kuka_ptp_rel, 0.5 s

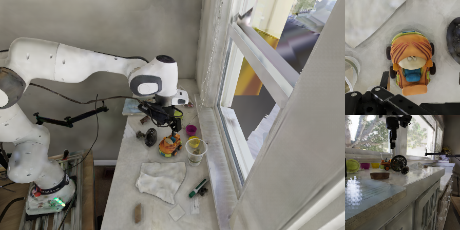R joints -1 -3 -2 -115 -2 112 -32, 542 -38 131, -2 -3 -100, -49 87 -2, 88. Camera 375 -617 753, 24 71 -66, 95 -32 0

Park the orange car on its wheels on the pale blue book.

PTP_REL {A1 0.02, A2 1.99, A3 0.01, A4 1.94, A5 0.97, A6 0.01, A7 -2.52}
